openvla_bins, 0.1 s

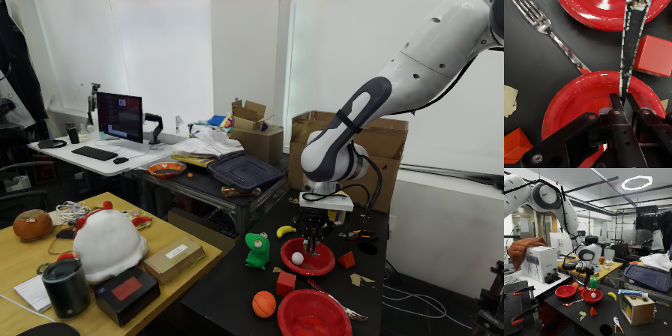R 176 238 734, -8 99 10, -99 -8 7, 9. Camera 610, 2 -93 -37

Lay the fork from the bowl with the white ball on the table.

128 128 128 128 128 128 0
